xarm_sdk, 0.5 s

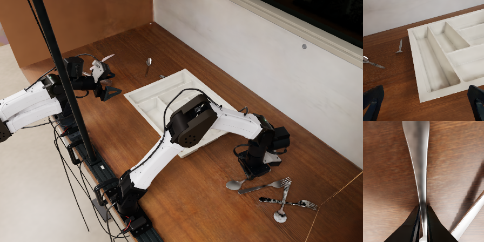R 413 -386 13, 0 2 -100, -19 -98 -2, 9. L 222 223 138, 93 -16 -35, -23 -96 -16, 93. Camera -195 -834 987, 41 59 -70, 81 -59 -1
right.set_servo_cartesian([412.5, -386.5, 13.2, -179.1, 0.2, -11.1])
right.set_gripper_position(78)
left.set_servo_cartesian([221.7, 222.8, 138.3, -154.5, -67.5, -37.1])
left.set_gripper_position(850)

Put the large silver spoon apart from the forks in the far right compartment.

right.set_servo_cartesian([408.8, -385.2, 70.1, -179.5, 0.6, -13.5])
right.set_gripper_position(35)
left.set_servo_cartesian([234.6, 274.9, 137.6, -167.8, -62.5, -23.9])
left.set_gripper_position(328)
